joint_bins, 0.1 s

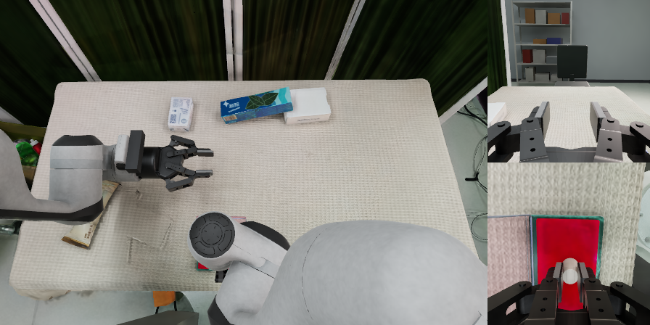R joints -3 10 47 -157 -25 163 110, 249 47 44, 0 0 -100, -100 -6 0, 14. L joints 42 30 -28 -136 -73 98 114, 442 98 163, 6 -100 1, -100 -6 1, 40. Camera 172 -2 859, 37 2 -93, 6 -100 1

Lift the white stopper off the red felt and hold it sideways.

116 108 151 125 171 124 80 13 128 128 128 128 128 128 128 119
